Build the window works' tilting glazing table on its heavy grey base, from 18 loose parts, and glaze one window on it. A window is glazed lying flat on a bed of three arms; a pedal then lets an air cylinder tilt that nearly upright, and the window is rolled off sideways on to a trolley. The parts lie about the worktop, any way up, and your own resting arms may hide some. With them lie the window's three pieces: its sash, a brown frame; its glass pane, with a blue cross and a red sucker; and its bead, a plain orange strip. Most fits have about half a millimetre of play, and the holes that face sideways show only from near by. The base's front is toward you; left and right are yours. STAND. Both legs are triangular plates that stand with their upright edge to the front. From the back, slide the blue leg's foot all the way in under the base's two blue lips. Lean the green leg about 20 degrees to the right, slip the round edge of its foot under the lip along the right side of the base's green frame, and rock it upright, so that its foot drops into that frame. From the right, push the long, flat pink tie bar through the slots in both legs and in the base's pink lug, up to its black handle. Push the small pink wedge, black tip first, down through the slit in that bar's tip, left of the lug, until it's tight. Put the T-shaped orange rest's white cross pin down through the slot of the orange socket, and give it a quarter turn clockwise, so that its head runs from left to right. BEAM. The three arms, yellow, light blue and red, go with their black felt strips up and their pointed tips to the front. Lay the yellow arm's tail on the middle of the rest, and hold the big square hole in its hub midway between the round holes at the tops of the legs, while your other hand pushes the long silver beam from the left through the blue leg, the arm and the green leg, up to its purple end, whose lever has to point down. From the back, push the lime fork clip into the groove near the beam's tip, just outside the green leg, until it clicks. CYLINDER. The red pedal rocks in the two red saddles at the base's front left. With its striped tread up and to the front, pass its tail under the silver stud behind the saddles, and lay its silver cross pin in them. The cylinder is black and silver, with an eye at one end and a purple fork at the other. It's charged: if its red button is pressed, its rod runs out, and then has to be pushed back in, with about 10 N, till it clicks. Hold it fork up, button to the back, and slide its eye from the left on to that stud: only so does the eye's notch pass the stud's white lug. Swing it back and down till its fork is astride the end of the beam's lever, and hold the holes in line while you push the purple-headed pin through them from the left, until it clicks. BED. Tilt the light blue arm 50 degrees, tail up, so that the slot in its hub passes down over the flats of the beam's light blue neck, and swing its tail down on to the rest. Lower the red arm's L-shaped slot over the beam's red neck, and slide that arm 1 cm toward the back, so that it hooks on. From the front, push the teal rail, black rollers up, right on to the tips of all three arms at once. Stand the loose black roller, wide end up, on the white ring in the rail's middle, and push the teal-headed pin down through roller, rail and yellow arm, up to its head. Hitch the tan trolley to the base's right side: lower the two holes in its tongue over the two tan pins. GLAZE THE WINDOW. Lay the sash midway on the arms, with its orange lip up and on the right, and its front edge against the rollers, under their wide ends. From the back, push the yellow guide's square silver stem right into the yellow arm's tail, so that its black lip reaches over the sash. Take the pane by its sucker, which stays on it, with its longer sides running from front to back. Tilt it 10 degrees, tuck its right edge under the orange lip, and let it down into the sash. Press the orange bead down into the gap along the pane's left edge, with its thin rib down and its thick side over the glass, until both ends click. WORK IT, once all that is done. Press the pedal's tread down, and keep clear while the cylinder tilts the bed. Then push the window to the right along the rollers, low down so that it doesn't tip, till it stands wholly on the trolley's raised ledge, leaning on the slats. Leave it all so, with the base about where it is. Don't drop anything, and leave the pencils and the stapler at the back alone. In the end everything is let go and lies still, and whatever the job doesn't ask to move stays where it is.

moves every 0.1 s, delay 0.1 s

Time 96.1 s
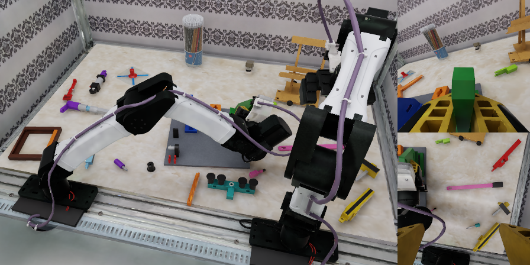C543 R569626411503591541600499495092 L528663451499511599594533497012

L501511495
L499512497498500502490
L497512500497500502490
L497512502497500502490
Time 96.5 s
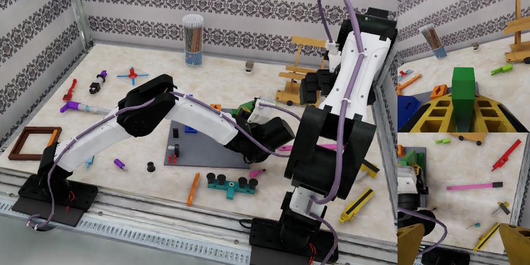C543 R569626411503591541600499495092 L528663450499512599595532497012

L498512502497500502490
L499511503496500502490
L499511503496500502490
L499512504496500502490
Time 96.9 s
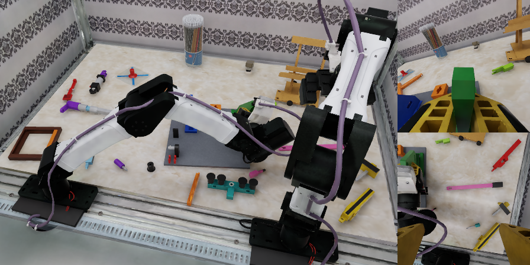C543 R569626411503591541600499495092 L528663450499513599594533497012

L498514504496500502490
L498514505495500502490
L498514505495500502490
L498513506495500502490
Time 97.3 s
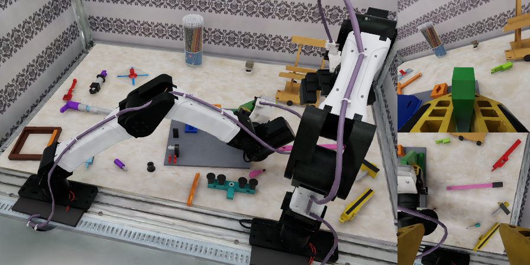C543 R569626411503591541600499495092 L529663449499516599594533496012

L497514505495500502490
L497514506495499502490
L497514505495499502490
L497514506495499502490
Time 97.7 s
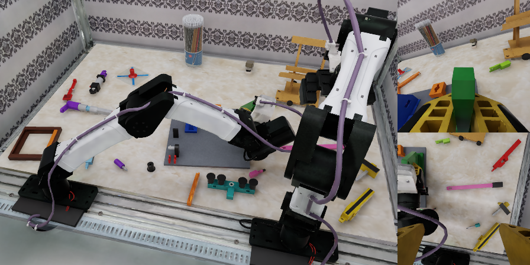C543 R569626411503591541600499495092 L529663449500518598594533494012

L496515506495499502490
L496515507495499502490
L496515508495499502490
L496514508495499502490
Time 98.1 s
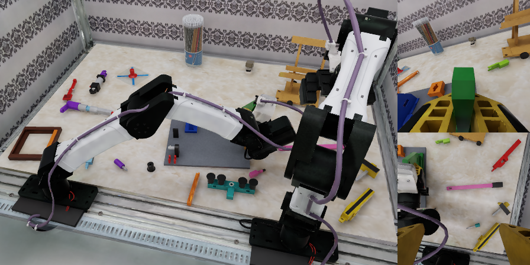C543 R569625411503591542600499495092 L530663449500520598594532493012

L496514509495499502490
L497512509496499500490
L499510509497498499490
L500509508497498498490
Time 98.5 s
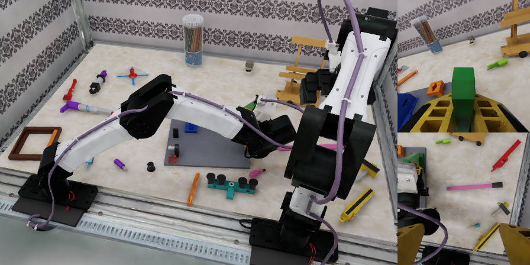C543 R569625411503591542600499495092 L530664449501522598594532492012

L500508508497498496490
L498509507497499497490
L498510507498499496490
L496510508497499496490
